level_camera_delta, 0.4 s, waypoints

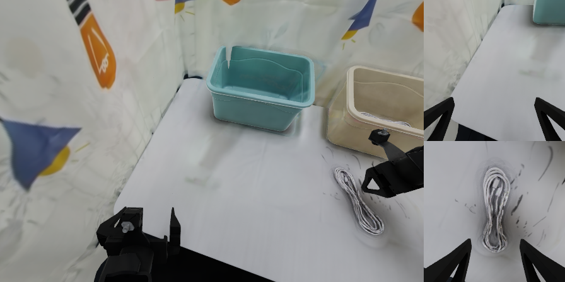R 411 460 141, 0 100 0, 96 0 26, 59. L -139 437 71, -7 53 85, 99 12 1, 99. Base. Camera 557, 0 86 50, 100 0 0

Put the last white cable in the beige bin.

R490515500500500500502 L499501500499499499500 B500500501
